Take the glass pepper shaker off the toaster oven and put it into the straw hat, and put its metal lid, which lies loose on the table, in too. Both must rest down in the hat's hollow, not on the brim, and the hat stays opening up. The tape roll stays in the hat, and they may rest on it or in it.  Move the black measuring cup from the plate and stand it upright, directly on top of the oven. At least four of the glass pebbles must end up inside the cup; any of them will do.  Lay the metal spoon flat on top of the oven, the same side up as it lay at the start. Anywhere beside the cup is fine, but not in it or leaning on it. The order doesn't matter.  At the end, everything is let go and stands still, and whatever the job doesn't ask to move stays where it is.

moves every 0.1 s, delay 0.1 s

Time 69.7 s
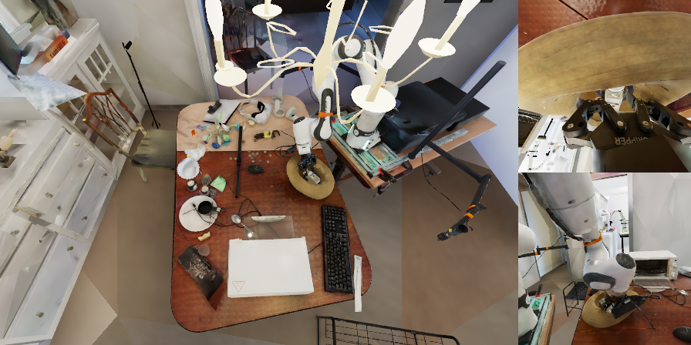C557 R580783430527585455579507561054e604636514

R498506494
R498506494
R498506495
R499504496
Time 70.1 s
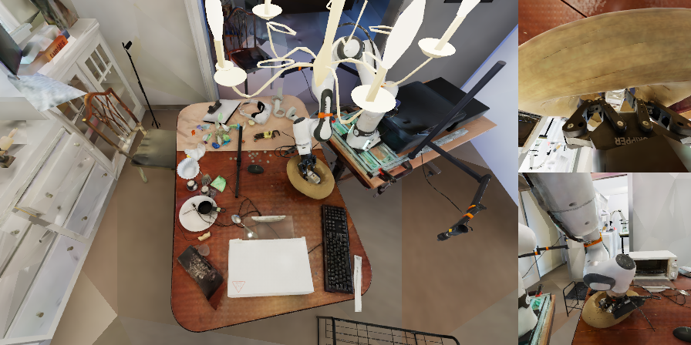C557 R580784429526585454579508560054e603637514

R499502498
hold
hold
R500499502
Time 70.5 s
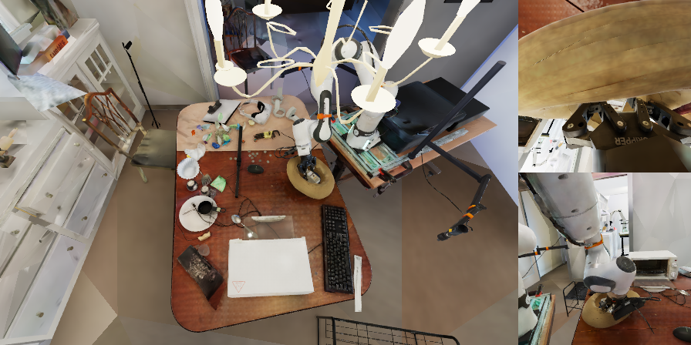C557 R580785428526584453580508560054e602640515

R500499502
R500499502
R500499502
R500499502
R500499502
R500499502
R500499502501500500460
R500499502501500500460
R500499502501500500460
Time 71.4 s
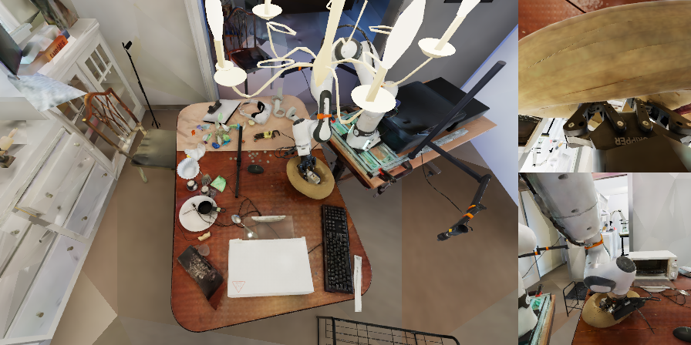C557 R580785428526584453580508560045e602639515

R500499502501500500460
R501499502501500500460
R501499501501500500460
hold
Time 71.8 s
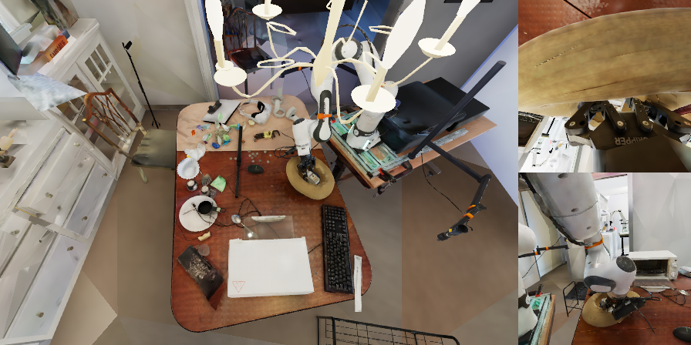C557 R580785428526584453580509560044e602639515

R502499500
R503500500
R503500500
R502493499
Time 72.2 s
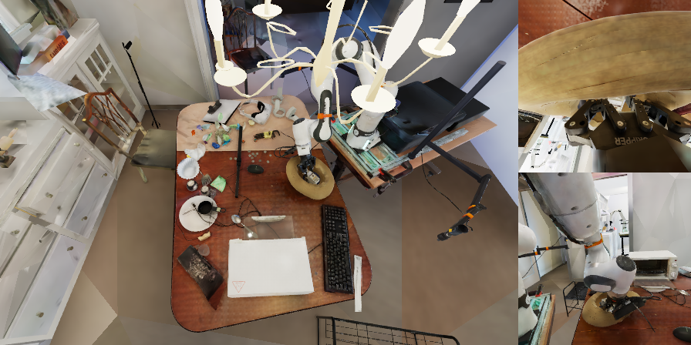C557 R580785428526585454579509560044e602638514

R501485499
R500476499
R500468499
R496458498
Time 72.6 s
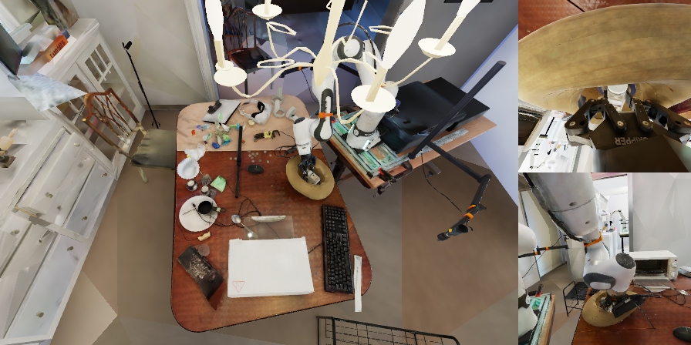C557 R580782428526585454579508561044e604636514

R493450498
R491446497
R490445497
R491453498
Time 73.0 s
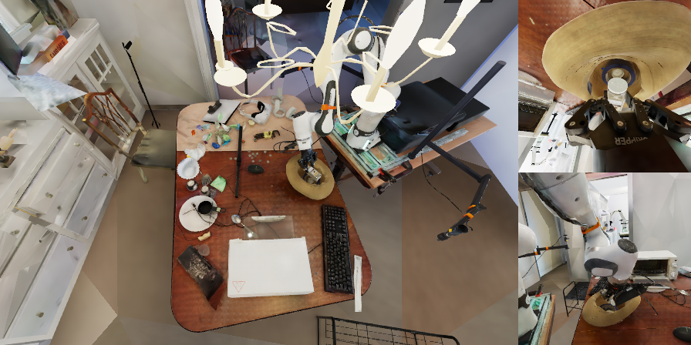C557 R578769427526585454579508561044e612629516

R491461498
R493474499
R495483498
R495489497497502499490
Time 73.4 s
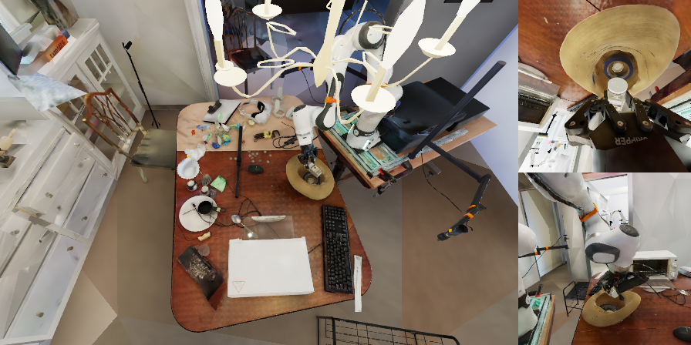C557 R577760427526586456579507561044e619623515

R495491496497502499490
R494491496497502499490
R493491496497502500490
R493491496497501500490
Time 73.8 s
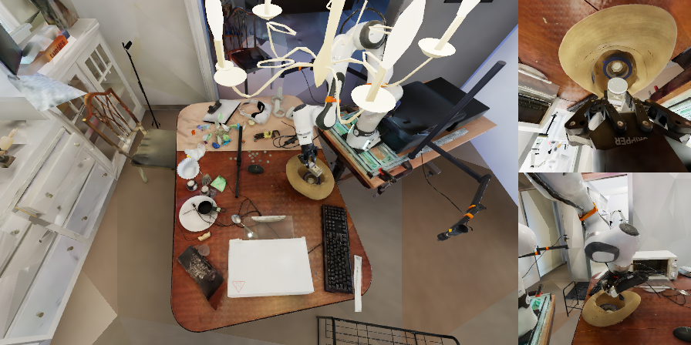C557 R577759427527586456579507561044e620622515

R494493496
R496496497
R497498497
R499499497
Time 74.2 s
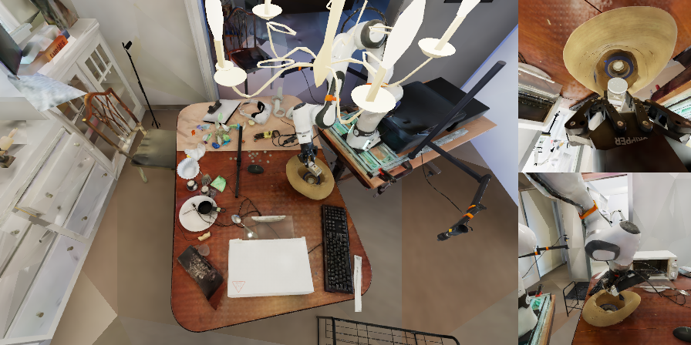C557 R576758427526585455580507560044e621622516

R499499497
R500500498
hold
hold
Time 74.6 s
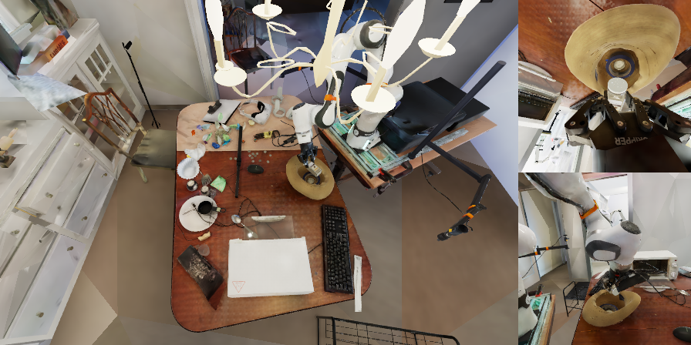C557 R575757426526585454580508560044e620623516

hold
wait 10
R490497495501502503490
R481493490502504505490
R469489483503507509490
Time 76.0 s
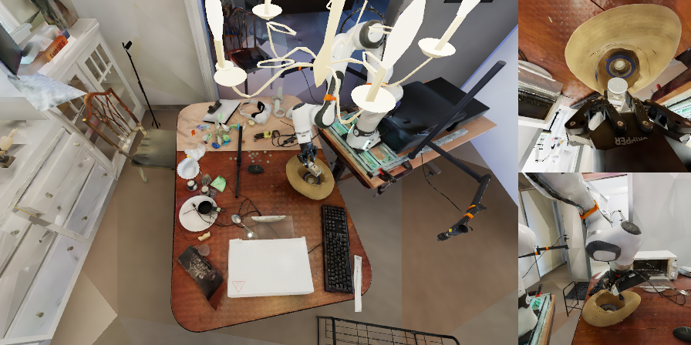C557 R575757426526584453580509560044e620623516

R461486477504509511490
R459485475505510512490
R457486475506510512490
R456488477506511513490
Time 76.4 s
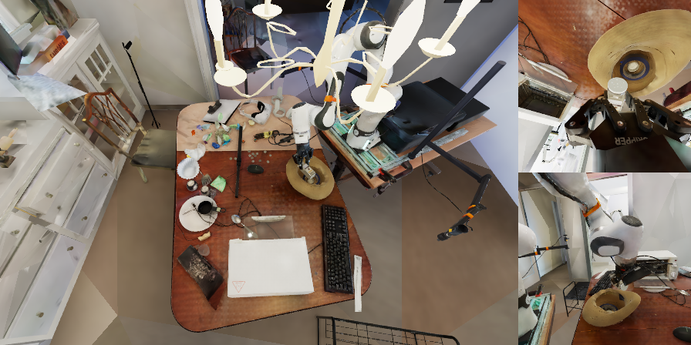C557 R564753420515587452582516555044e619622512

R454490478506512513490
R465493485505510510490
R465494484505510510490
R461494483505510510490
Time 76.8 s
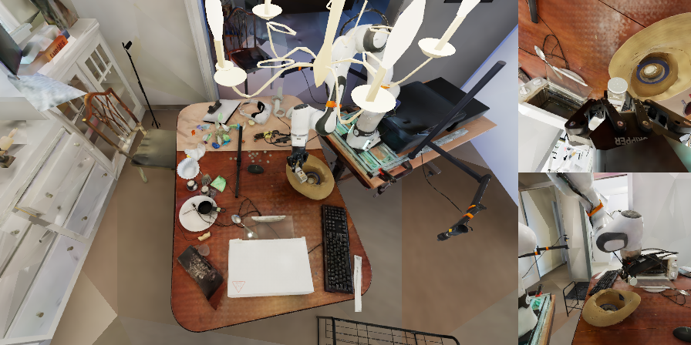C557 R553751413501589455584524549043e617620503

R456493480505511512490
R465493484504509510490
R465494482504509510490
R462495483504510511490
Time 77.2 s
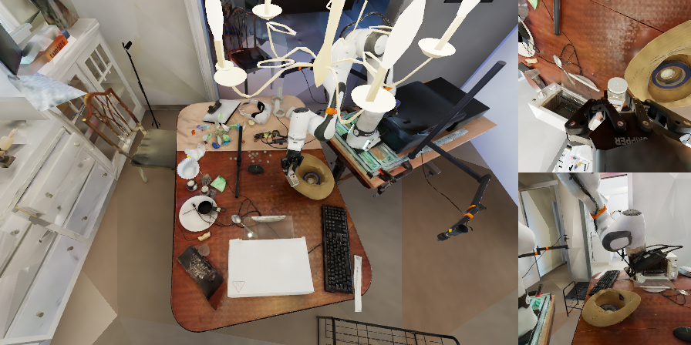C557 R542750407490590458585530543043e614620493

R457497481504511512490
R467497484503508510490
R467498481503508510490
R464500481503509511490
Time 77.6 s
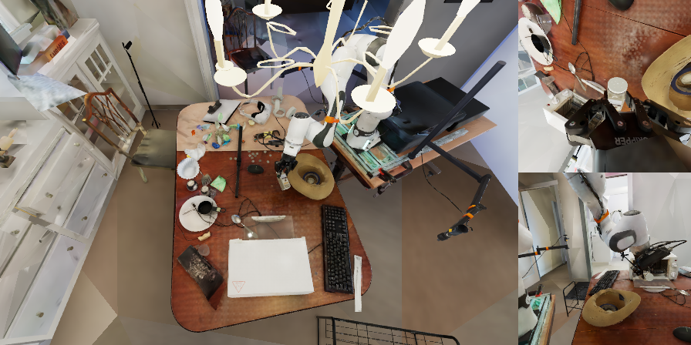C557 R531750402478590462585537538043e612621482

R459502479503510512490
R470502481501508509490
R469506478501508509490
R466512479501509510490
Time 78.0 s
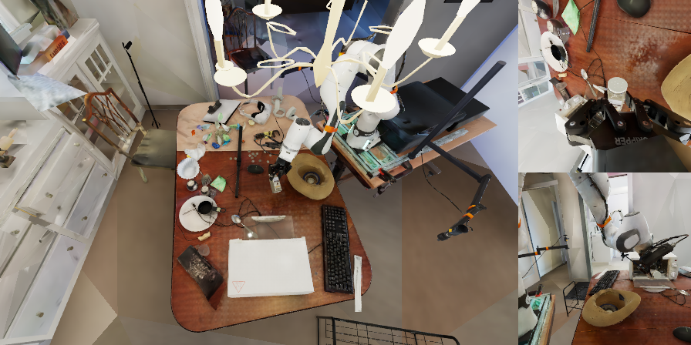C557 R521750398466588468583544533043e612624470

R459517478501510511490
R469517479501507509490
R468520477501506509490
R464521478501507510490
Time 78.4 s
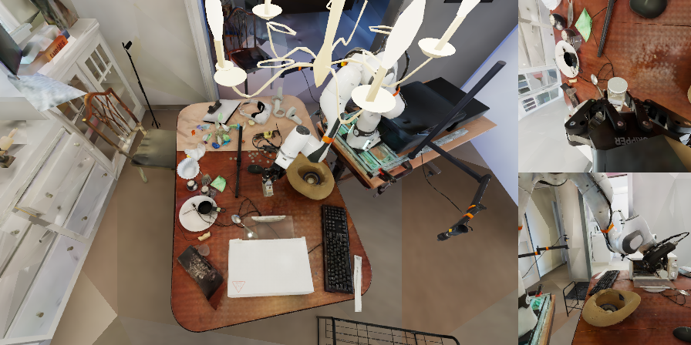C557 R511751393455585473581551528043e612628457

R458522478501509512490
R466520481500507509490
R466521478501507510490
R463522478501508511490
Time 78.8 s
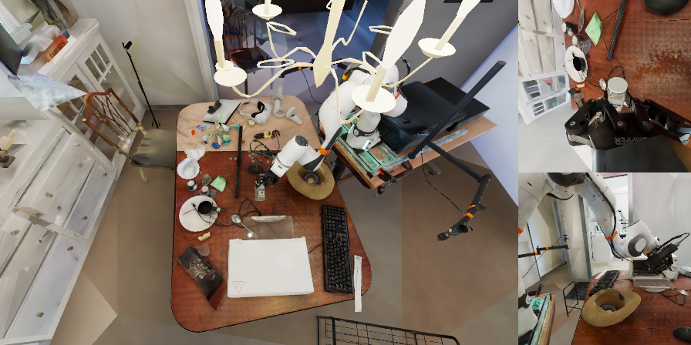C557 R501755388446582479578558524043e612637443

R457522477501509512490
R465520479500507510490
R464523478501507511490
R461525480501508511490
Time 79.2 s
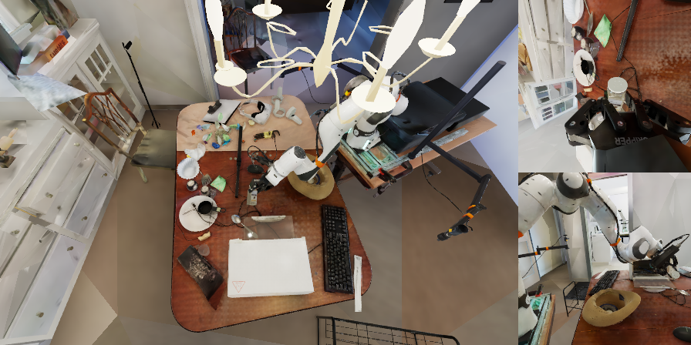C557 R491758382437576485574564519043e613648431

R456526479502509513490
R467523482502506510490
R468528480502505509490e494563483
R470531482501505507490e490562491
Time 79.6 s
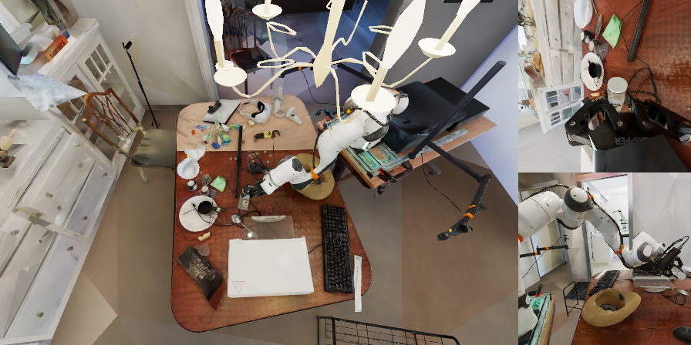C557 R481761377429570491568571516043e615663423

R470529486501504506490
R473529488501503505490
R477529490500502503490
R481528492
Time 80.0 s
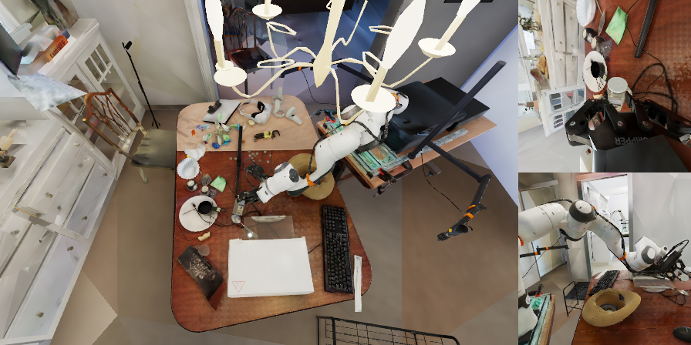C557 R475766373426567494565574515043e613676421

R483526495
R486523497
R488521499
R490520499
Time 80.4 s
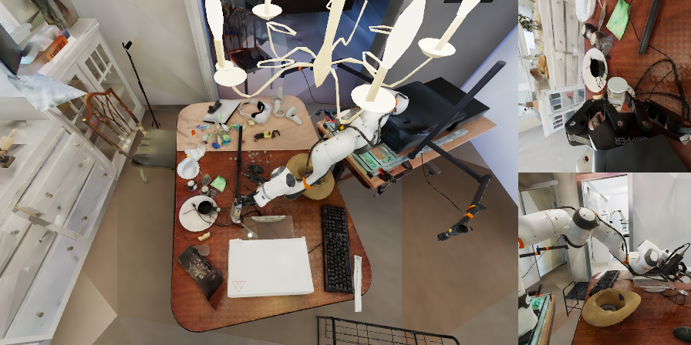C557 R471771370425566494565575515043e610683422

R492520500
R492520500
R493520501
R495517502
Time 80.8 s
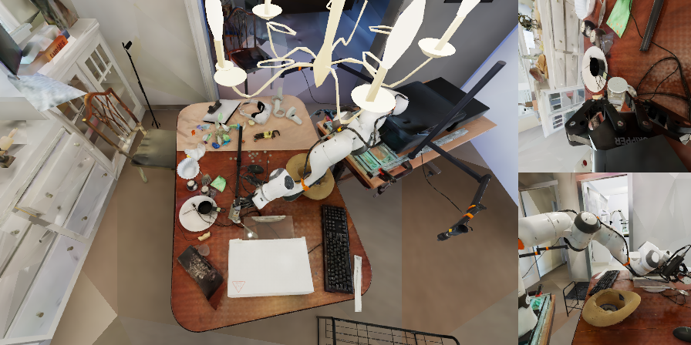C557 R469773369425566494564575515043e608687424

R496515504
R497513505
R497512505
R498512506
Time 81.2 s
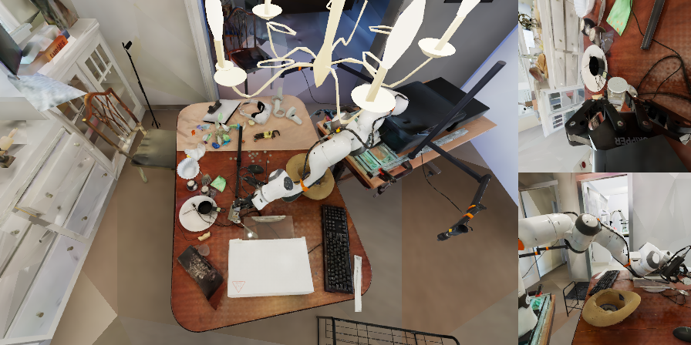C557 R469774368425566494564575515043e607689425

R498511505
R499508504
R499504502
hold
